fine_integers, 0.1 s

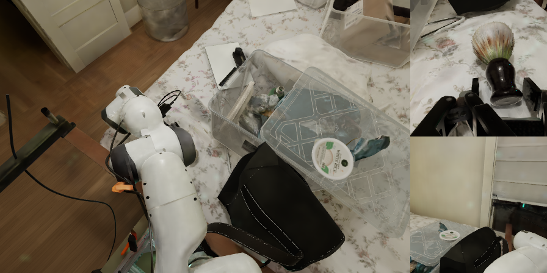R 337 362 17, -8 -91 -41, -100 8 1, 56. Camera 84 53 965, 35 24 -91, 57 -82 0
33674,36191,1683,14420,-15552,9260,5626

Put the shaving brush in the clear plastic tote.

34525,37077,1852,14248,-15887,9099,5566
